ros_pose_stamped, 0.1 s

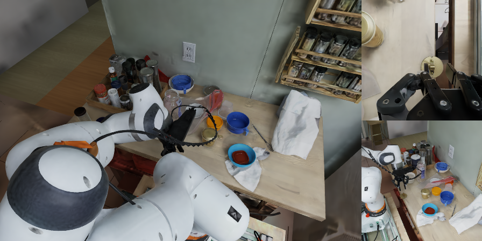R 225 136 85, 0 -37 -93, -100 4 -1, 37. Camera -202 -32 854, 60 22 -77, 35 -94 0
pose: {position: {x: 0.2254, y: 0.1363, z: 0.0851}, orientation: {x: 0.681, y: -0.707, z: 0.136, w: 0.133}}
gripper: {position: 0.0375}

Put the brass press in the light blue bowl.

pose: {position: {x: 0.2253, y: 0.1369, z: 0.0829}, orientation: {x: 0.683, y: -0.705, z: 0.132, w: 0.133}}
gripper: {position: 0.0382}
